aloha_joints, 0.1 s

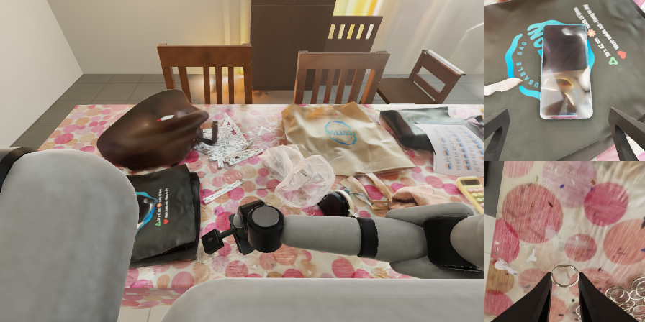R joints -27 20 -80 -107 -56 59 -79, 343 48 51, -2 0 -100, 93 37 -2, 23. L joints -15 99 -63 -104 66 -23 -10, 355 426 112, 68 -22 -69, -30 -95 1, 88. Torso joints 698. Base. Camera 64 61 658, 70 0 -71, 1 -100 0
[-0.253, 1.736, -1.104, -1.818, 1.150, -0.399, -0.169, 0.98, -0.464, 0.348, -1.393, -1.876, -0.981, 1.035, -1.386, 0.26, 0.698, 0.000, 0.000, 0.000]

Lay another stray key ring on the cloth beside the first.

[-0.253, 1.736, -1.104, -1.818, 1.150, -0.399, -0.169, 1.00, -0.464, 0.250, -1.414, -1.805, -0.998, 1.066, -1.408, 0.20, 0.698, 0.000, 0.000, 0.000]
